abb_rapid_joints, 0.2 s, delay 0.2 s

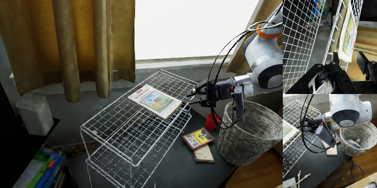R joints -6 14 -16 -145 87 113 -69, 473 31 429, 41 80 -44, 17 40 90, 37. Camera 11 445 870, 74 -31 -60, -34 -94 7
MoveAbsJ [-5.7,14.4,-15.7,-144.6,87.2,113.0,-68.8], vmax, fine, tool0;
g_MoveTo 37.4;

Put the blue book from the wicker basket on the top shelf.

MoveAbsJ [-10.9,18.3,-19.8,-139.9,76.6,109.1,-76.7], vmax, fine, tool0;
g_MoveTo 46.6;
